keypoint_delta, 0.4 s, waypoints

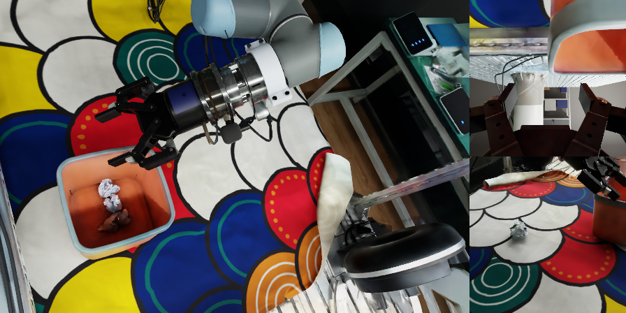R -17 478 233, -78 52 -34, 40 -1 -92, 76. Camera 659, 36 83 43, 92 -39 0

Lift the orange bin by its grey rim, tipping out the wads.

R497508494490484500494484492
